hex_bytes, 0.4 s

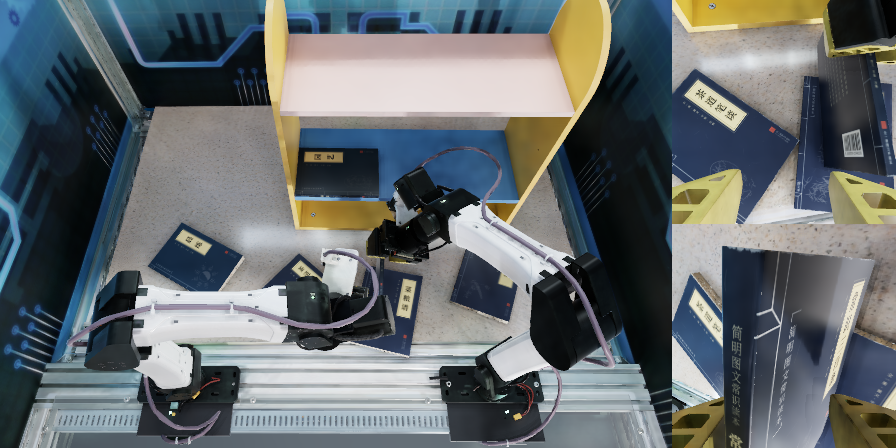R 89 835 408, -47 88 5, 88 47 2, 43. L 3 773 301, 15 77 62, 99 -6 -16, 44. Camera 945, -1 86 50, 100 1 0

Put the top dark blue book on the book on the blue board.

8077DE7EB812803800FFF7EB80B7FF8087F381086F
